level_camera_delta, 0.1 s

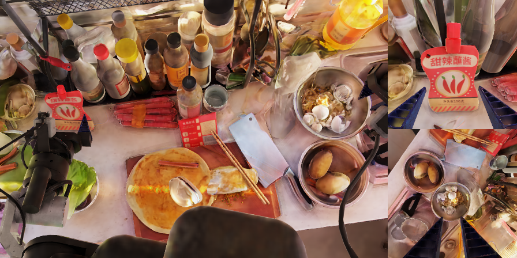R 352 773 227, -19 98 -1, -75 -14 65, 32. L -335 1004 257, 1 47 88, 100 3 -3, 93. Camera 1096, 0 98 22, 100 0 0

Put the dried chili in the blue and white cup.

R500500500500500500501 L500497497500500500501
